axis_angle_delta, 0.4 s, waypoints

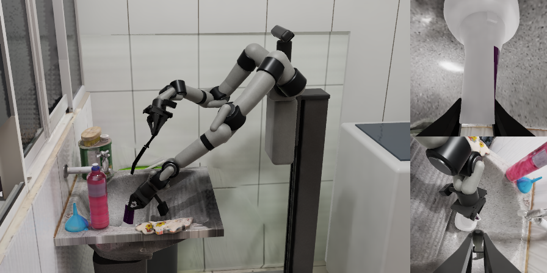R 507 142 217, 16 72 -68, 84 26 47, 11. L 602 239 -40, 64 -23 -73, 34 94 0, 29. Camera 467 1803 804, -9 -94 -34, -100 9 0

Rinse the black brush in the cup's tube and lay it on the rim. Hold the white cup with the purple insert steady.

right position: 4.0 3.0 1.8; rotation: 0.52 0.53 -0.68 18.3; gripper: 0.3
left position: 0.0 0.0 0.0; rotation: 0.61 0.71 0.36 0.1; gripper: 2.2
